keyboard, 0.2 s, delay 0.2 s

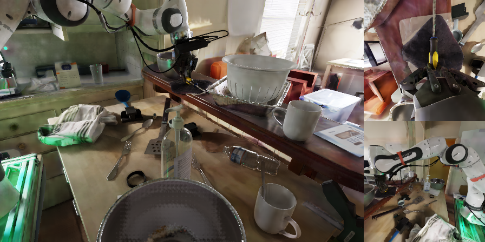R 33 283 995, 19 98 8, -89 20 -41, 25. Camera 477, 1 46 89, 100 -3 0

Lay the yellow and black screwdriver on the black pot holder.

> r2 z27
